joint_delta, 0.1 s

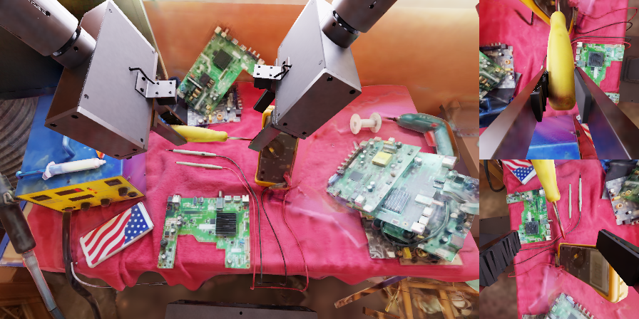R joints 155 -90 -105 -50 34 106 -47, 520 -26 223, -7 44 -89, 99 -8 -12, 79. L joints 35 92 -53 -80 -37 110 19, 501 107 222, 6 -35 -93, -99 -12 -2, 22. Camera 294 -10 529, 46 4 -89, 4 -100 -2

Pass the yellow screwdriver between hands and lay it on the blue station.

R464535541430439516582499 L555471481380577521387478
